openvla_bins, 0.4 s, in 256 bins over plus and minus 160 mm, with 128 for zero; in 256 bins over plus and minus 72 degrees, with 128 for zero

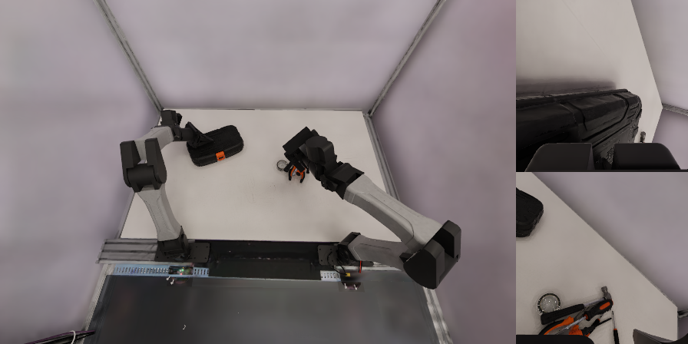R 180 -74 770, -17 -53 83, 75 -62 -24, 74. L -216 -146 967, 61 -14 78, 46 -74 -50, 0. Camera 843, 0 -49 -87

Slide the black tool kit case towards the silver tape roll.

87 137 135 135 134 102 254 154 152 114 127 126 126 9
